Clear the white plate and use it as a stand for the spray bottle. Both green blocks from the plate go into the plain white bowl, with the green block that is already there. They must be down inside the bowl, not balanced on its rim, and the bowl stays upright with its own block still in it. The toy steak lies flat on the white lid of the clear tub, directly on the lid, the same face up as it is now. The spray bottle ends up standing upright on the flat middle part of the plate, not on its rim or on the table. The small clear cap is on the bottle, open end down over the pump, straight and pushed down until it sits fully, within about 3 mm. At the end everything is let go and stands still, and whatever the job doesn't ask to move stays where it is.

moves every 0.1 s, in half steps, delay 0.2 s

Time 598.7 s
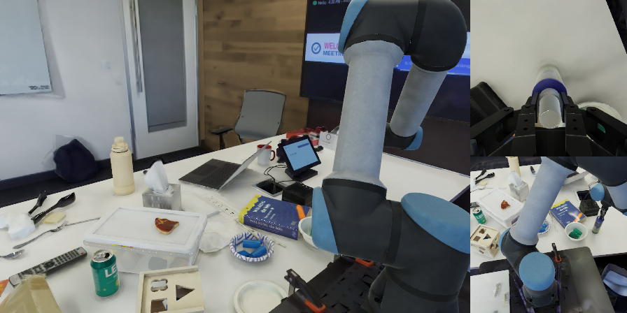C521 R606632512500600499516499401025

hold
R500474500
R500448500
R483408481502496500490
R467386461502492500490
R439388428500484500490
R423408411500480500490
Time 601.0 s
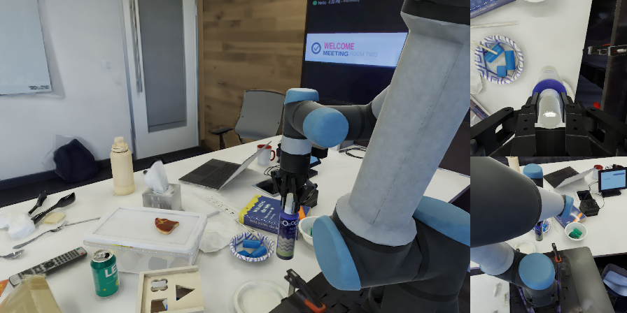C521 R534609426500600500573500432025

R441568428500484500490
R464562455500490498490
R489538484
R496518492
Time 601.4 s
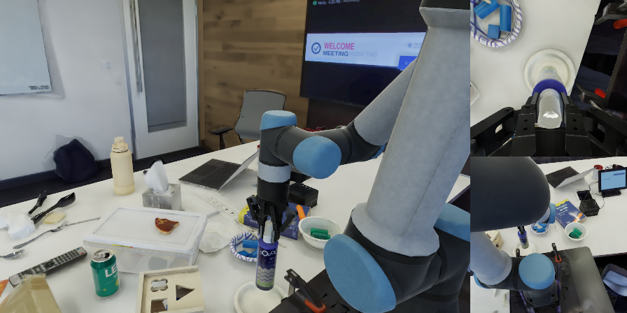C521 R522620411500600500580500440025

hold
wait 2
R502524498
R502548498
R502552498
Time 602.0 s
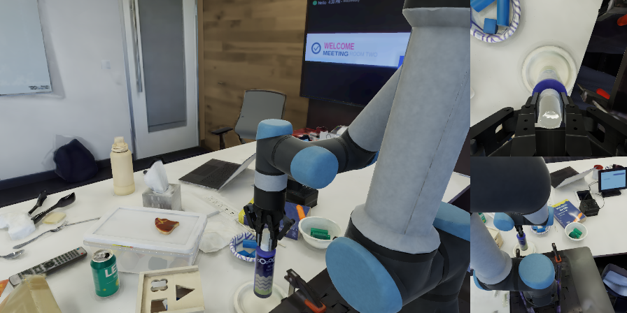C521 R522624411501600500580500440025

R502538500
R500526500
R502524500
R500514500
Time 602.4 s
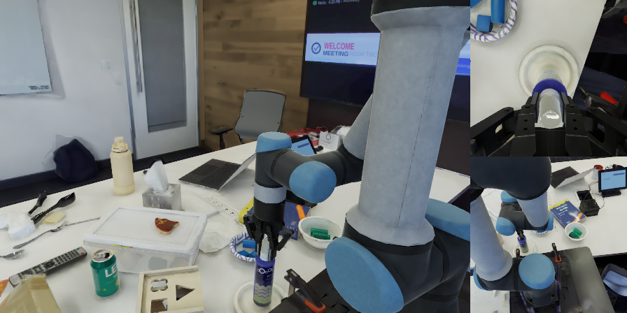C521 R522630411501600500580500440025

R502506498
hold
hold
hold
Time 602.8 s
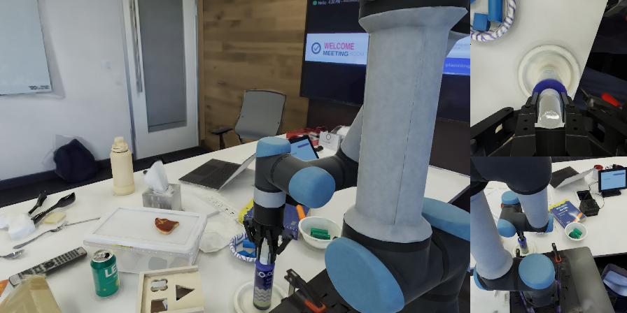C521 R522632411501600500580500440025

R500500502498500502527
R500498502498500502527
R500488500500500500527
R500480500500500500519
R500452500500500500507
